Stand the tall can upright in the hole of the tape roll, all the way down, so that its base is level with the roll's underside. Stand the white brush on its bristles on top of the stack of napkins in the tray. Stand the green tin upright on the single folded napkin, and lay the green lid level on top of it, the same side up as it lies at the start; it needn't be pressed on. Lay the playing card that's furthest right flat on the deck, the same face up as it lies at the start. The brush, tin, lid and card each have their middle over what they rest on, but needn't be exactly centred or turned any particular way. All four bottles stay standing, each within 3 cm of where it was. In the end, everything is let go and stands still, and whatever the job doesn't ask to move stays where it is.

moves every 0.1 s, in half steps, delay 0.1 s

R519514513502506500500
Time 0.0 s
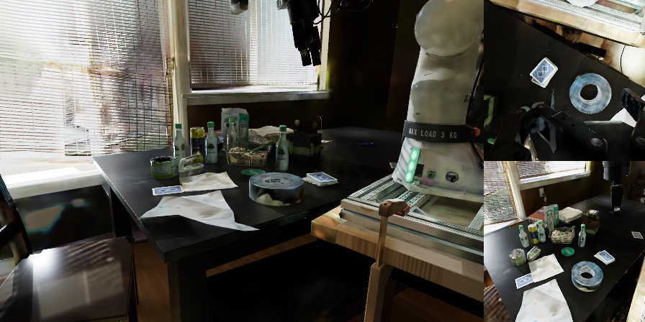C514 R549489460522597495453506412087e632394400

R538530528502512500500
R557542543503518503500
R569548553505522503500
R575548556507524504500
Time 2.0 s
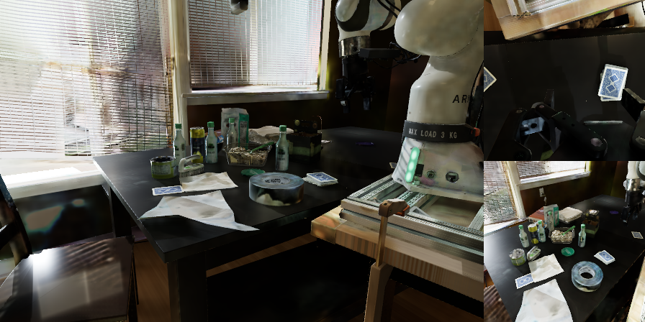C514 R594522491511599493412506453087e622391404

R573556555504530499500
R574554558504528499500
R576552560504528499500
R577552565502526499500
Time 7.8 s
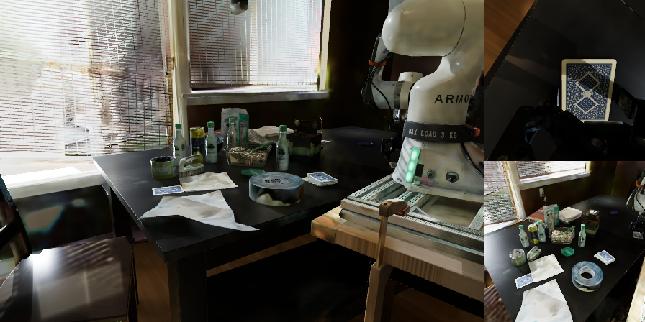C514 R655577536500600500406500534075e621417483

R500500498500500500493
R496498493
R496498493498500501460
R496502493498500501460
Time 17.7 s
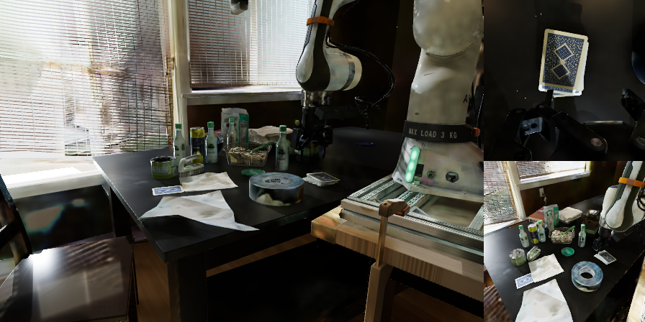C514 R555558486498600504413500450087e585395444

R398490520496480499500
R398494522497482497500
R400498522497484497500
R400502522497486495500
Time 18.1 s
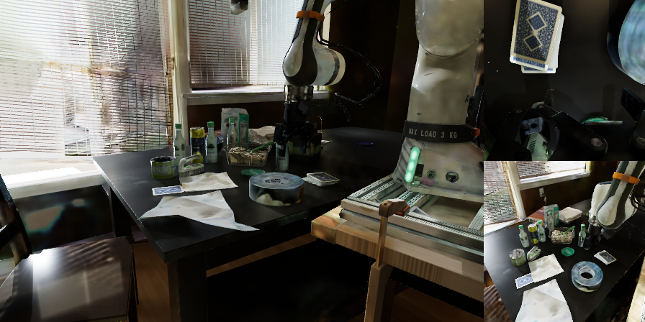C514 R541555488495600504419498441087e583395442

R400504522497486495500
R397506524497484495500
R397506524497482495500
R395508523497482495500
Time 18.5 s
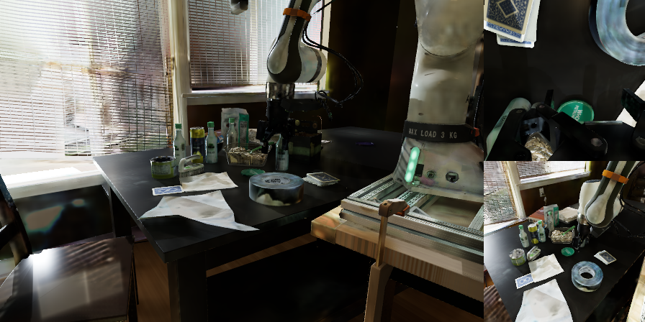C514 R527553491495600504424498436087e579397443

R394508521497480495500
R390508518497478495500
R391508516497478495500
R391508516497476495500
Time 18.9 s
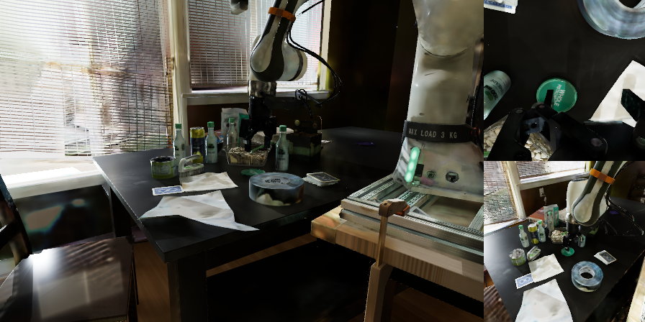C514 R513552494494600504429499429087e574400444

R391510516497474495500
R390510518499472496500
R390510518499472496500
R388512517497472495500
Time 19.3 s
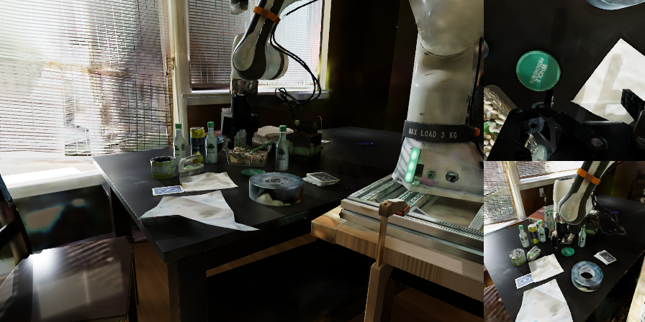C514 R498550496493600504437499423087e568404446

R389512515497472497500
R386512517497470497500
R388512517499468496500
R388514517499468496500
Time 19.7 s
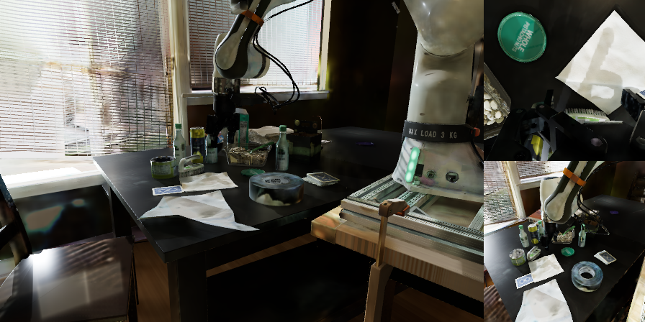C514 R484549499492600504446499416087e562408448

R388514517499468496500
R387514515497468497500
R387516515497468497500
R385516516497468497500
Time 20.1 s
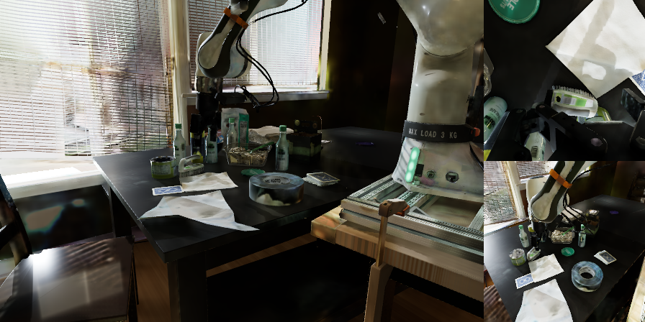C514 R470548501491600504458500409087e557414450

R388516517497470497500
R414518513497478497500
R423522511497480497500
R430524509497480495500
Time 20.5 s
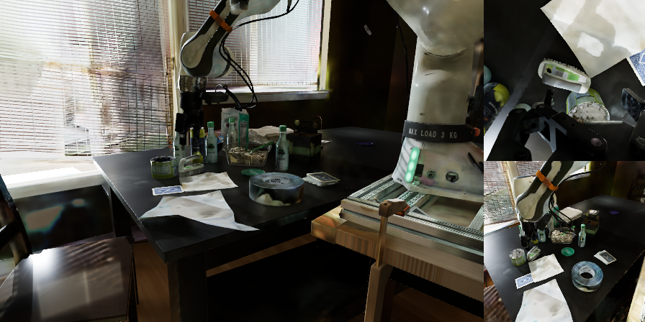C514 R457548503490599504469500405087e551422452

R432524508497480495500
R441524506497484497500
R450530502497486497500
R461534500497488497500
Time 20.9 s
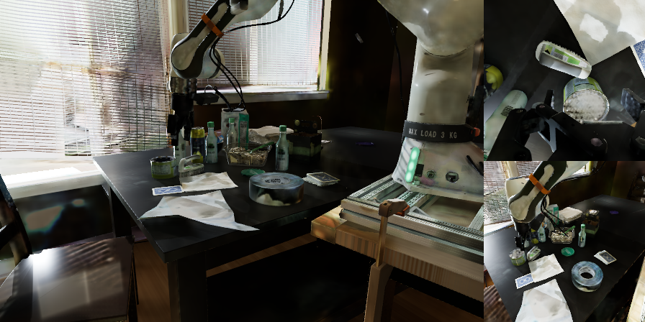C514 R449549505491599504474501403087e548427454

R468534498497490497500
R472534497497490497500
R474532496497490497500
R475530494497490497500
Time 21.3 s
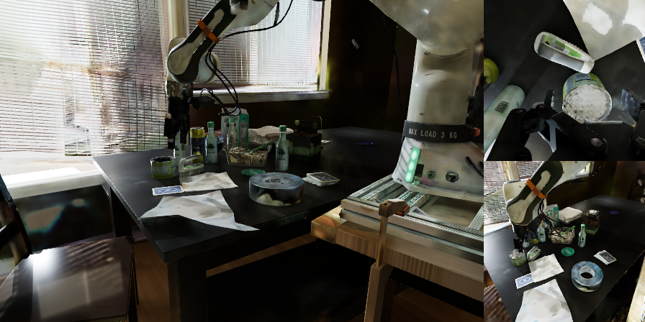C514 R446552506490599504476501403087e546431455

R475530494495490497500
R477526492495490497500
R481520493495492497500
R485516492497494497500
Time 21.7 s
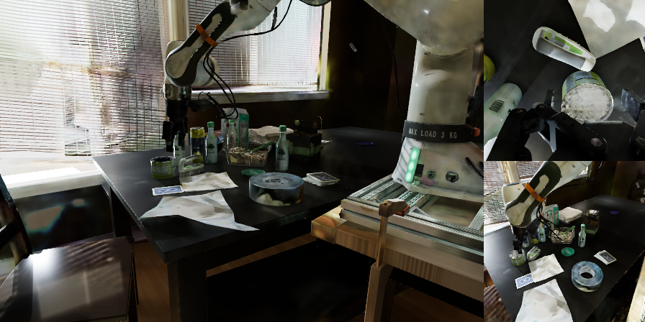C514 R445554506490599504478501402087e545434456

R487514493497494497500
R490514491497494497500
R490514491497494497500
R489512493497494497500
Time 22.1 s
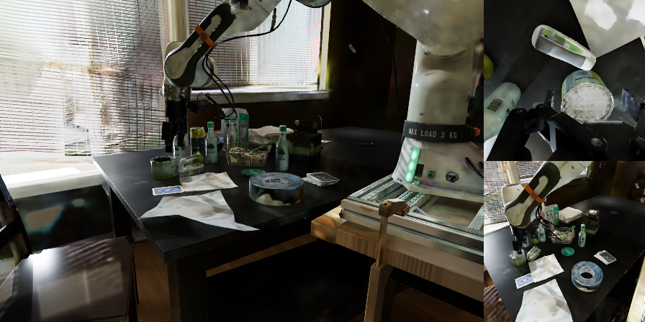C514 R444555506491600503479501402087e544435456

R493508496
R494504500
hold
hold
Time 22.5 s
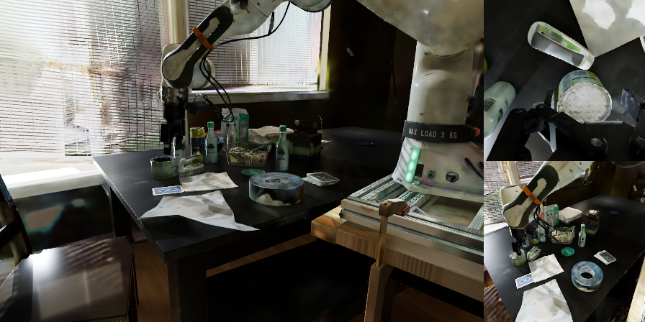C514 R443556505492600502481500402087e543437456

hold
R503498497
R503498497
R503498497
R502498499
R504498499
R504498499
R504498499
R504498499
R504498499
R504498499
R504498499
R504498499
R504498499
R504498499
R501514496
R498530493
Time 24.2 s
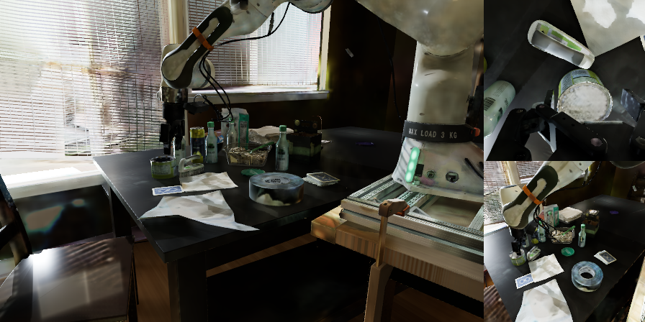C514 R443556505492600501481500402087e543438457

R497546495
R493558496
R484566500
R474570504
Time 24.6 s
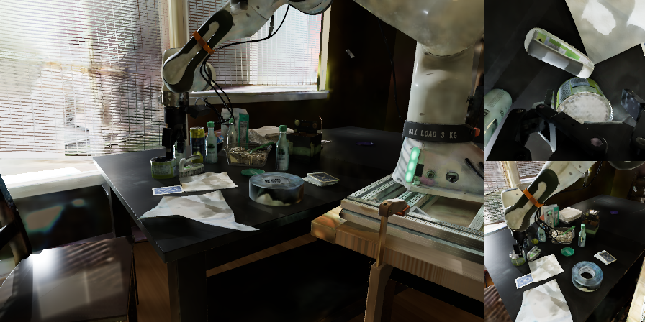C514 R445561504494600500481499402087e543439457

R459558508502502507500
R446546511502502507500
R445530513504502507500
R443522512504502507500
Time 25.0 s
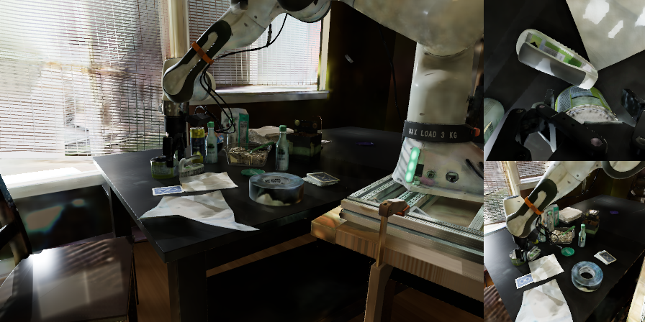C514 R444567504494600500482499402087e541444458

R448518512503502505500
R450516512
R458514510
R459516508
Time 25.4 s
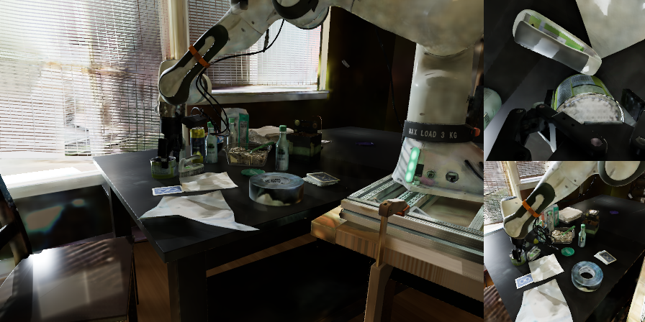C514 R440568505492600501482499402087e540448458

R461516509
R459516508
R461516507
R468516504
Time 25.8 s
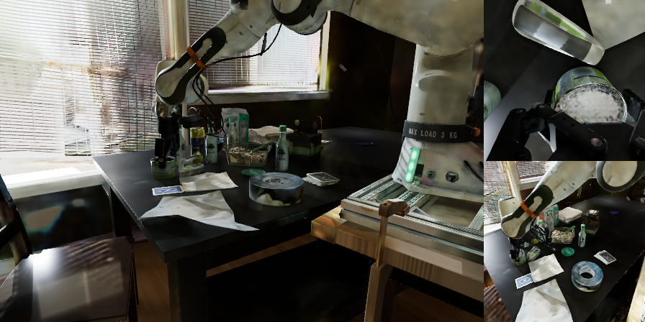C514 R437568506492600501482499402087e539451458

R472516503
R477514502
R479514503
R481512501
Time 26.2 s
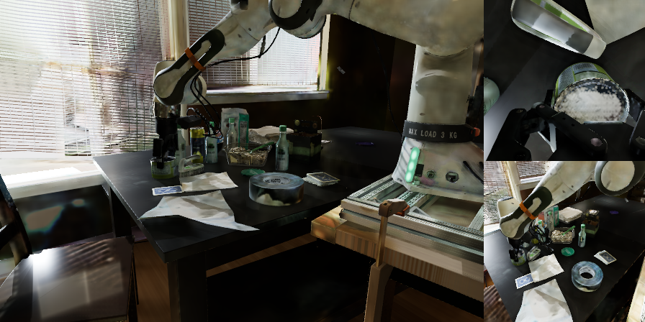C514 R436569506492600501482499402087e538454458

R481510503
R482502506503502503460
R486494507501500502460
R490490506501500502460
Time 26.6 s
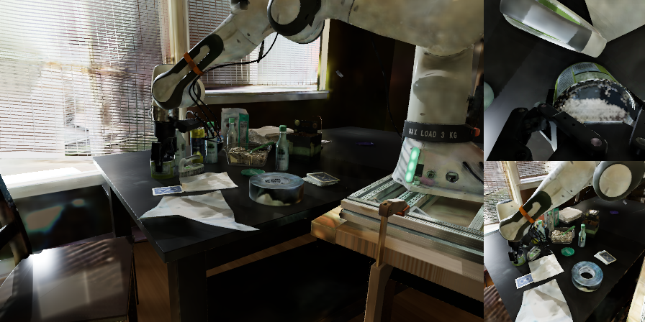C514 R434571506492600501481499402084e538457458

R495492505502500500460
R497490503502500500460
R500492502
R501494502
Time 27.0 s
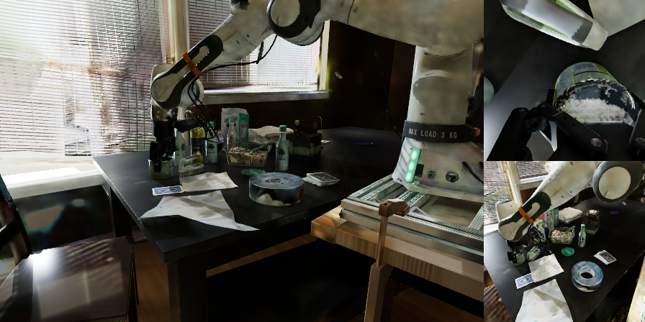C514 R433570506491600501481500402084e537458458

R504496501
R506496501
R504496499
R504496499
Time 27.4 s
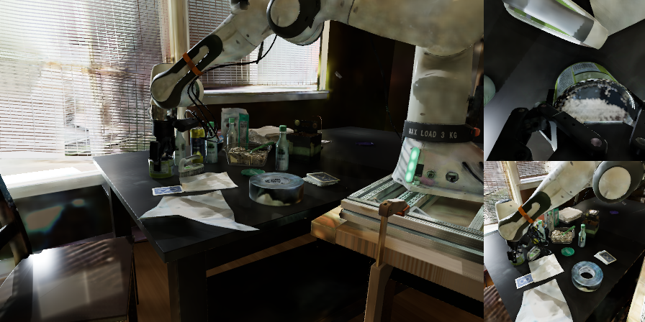C514 R433570506491600502481500402084e537458457

R504496499
R504496499
R504496499
R505498497
R505498497
R505500497
R505500497
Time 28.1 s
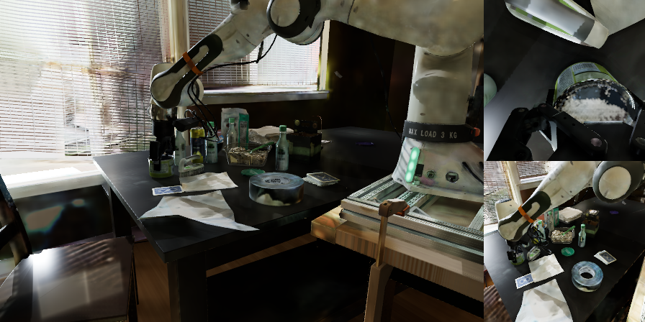C514 R433570507491600502481500402084e537458457

R503500497
hold
hold
hold
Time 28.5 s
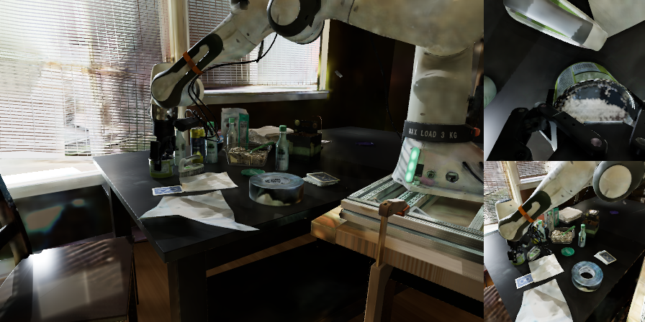C514 R434570506492600502481500402084e537457457

hold
hold
R500474502
R500446502
R502422499
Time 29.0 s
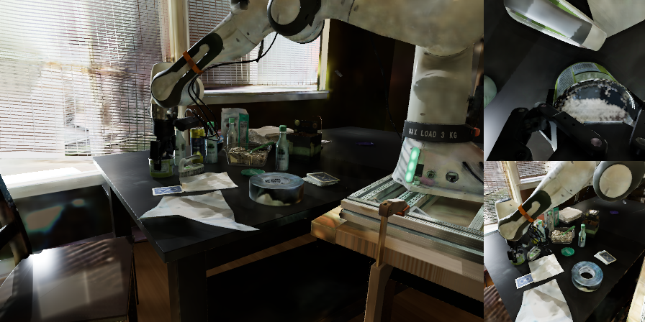C514 R433569506492600502481500402084e538456457

R509408496
R521404491
R528406486
R547422477497498497490
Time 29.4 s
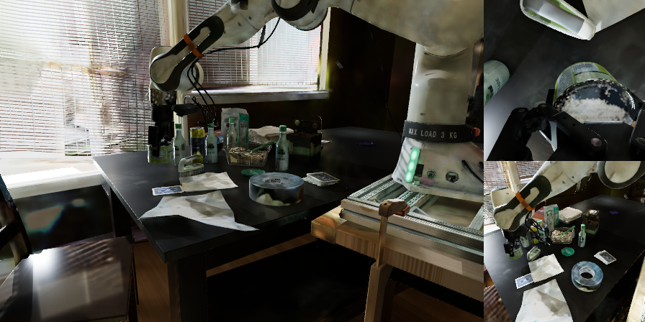C514 R433556506491600503481501402084e540447456

R562434468497496497490
R578460460497494497490
R588480454498492500490
R590492453500490502490
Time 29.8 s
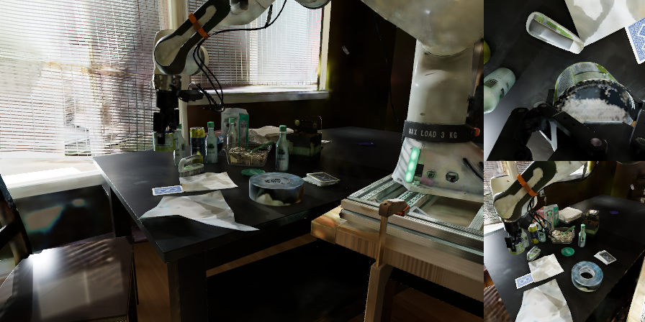C514 R440546503493600502481500402084e544434454

R592500453499488504490
R590498453499488504490
R588494452499488506490
R585492451500488506490
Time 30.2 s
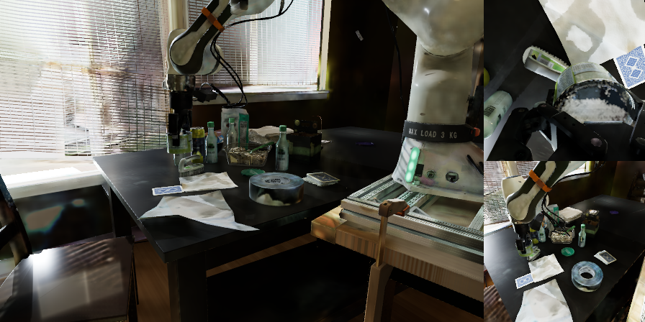C514 R453547496495600501484500401084e550423451

R581492450500488508490
R576504453500488508490
R571516456500486508490
R556538465500488506490
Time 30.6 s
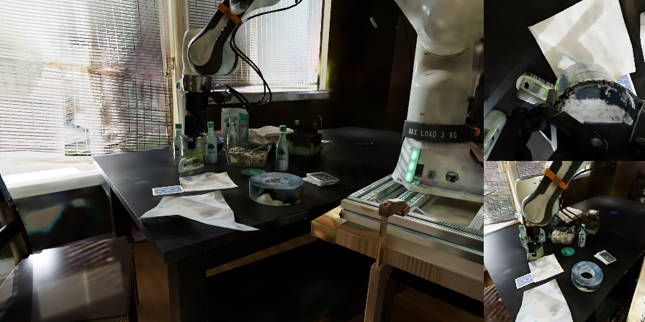C514 R466548489494600501487500401084e556414449

R542552473500490506490
R518542486500492506490
R501542494500494508490
R487542501500494508490
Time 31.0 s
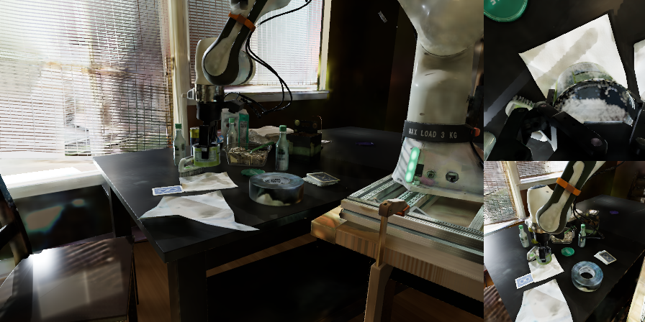C514 R476555485495600501489500401084e558412448

R480544505500494508490
R478546507500494508490
R475542508500494508490
R473536508500496508490
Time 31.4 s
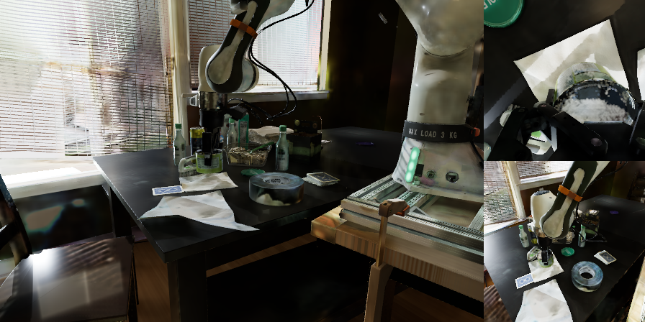C514 R478560484495600501489500401084e556414449

R471530509500496508490
R469524509500496508490
R468524511500496508490
R468524511500496506490
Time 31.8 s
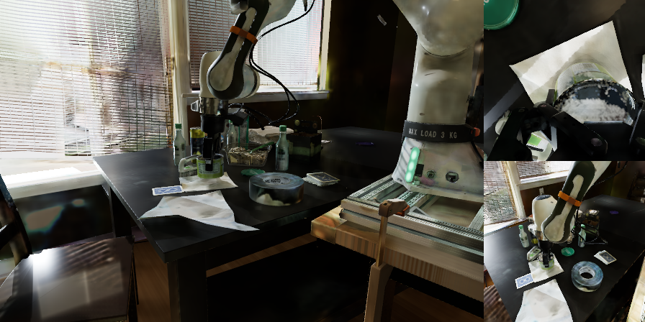C514 R478564483495600501489500401084e555416450

R468526511500496506490
R466520512500496508490
R464516514500496508490
R464512514500496508490
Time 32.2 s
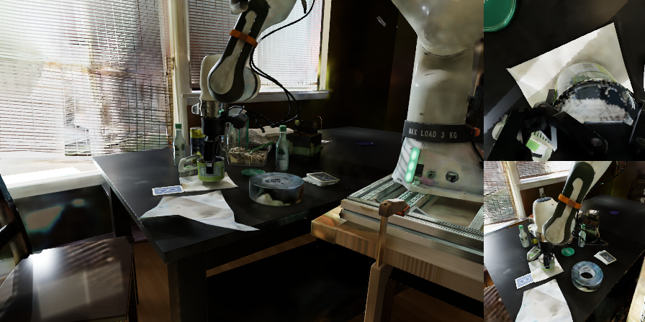C514 R479566483495600500489500401084e554417450

R464510514500496508490
R464508514500496508490
R464510514500496508490
R468510511500496506490
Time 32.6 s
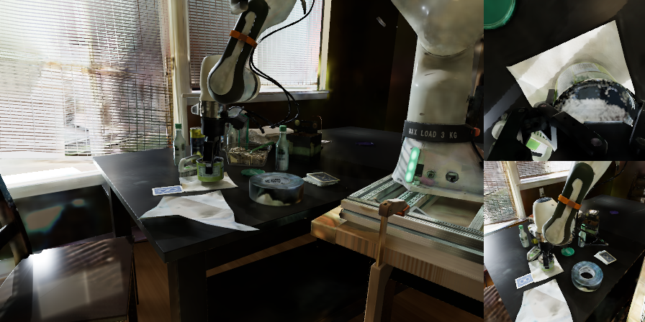C514 R478566484494600501490500401084e554418451

R477510509
R486506505
R496502501
hold
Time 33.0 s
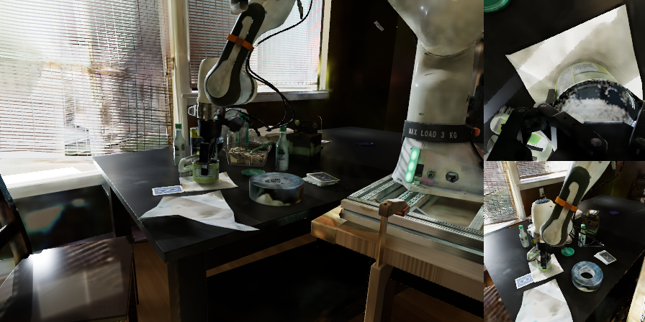C514 R474568485491600501491500400084e553420452

R502496499
R503496497
R504496499
R504496499
R504496499
R504496499
R504496499
R504496499
R504496499
R504496499
R504496499
R504496499
R505498497
R507498498
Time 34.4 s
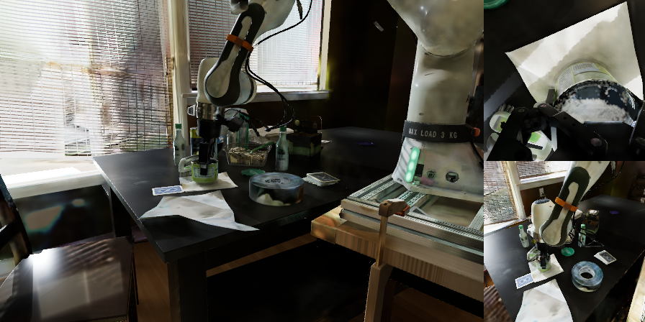C514 R474567485491600501491500400084e552420452

R505500497
hold
hold
hold
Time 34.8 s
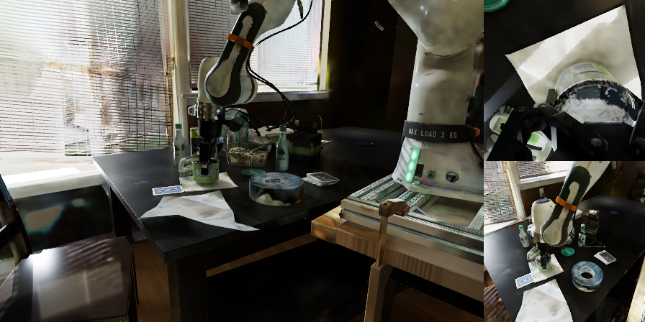C514 R474567485491600501491500400084e553420452

hold
R500500500500500500514
hold
hold
hold
